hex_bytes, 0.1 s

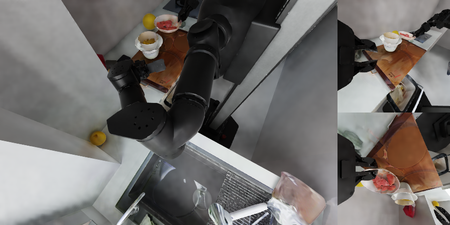R 52 613 1026, -60 76 -24, -71 -65 -27, 7. L -154 573 545, 3 67 75, 24 72 -65, 29. Camera 948, -4 91 42, 100 4 0

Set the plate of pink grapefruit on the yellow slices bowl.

7F18DA76B7F5855791FFF800800800800800800AD0
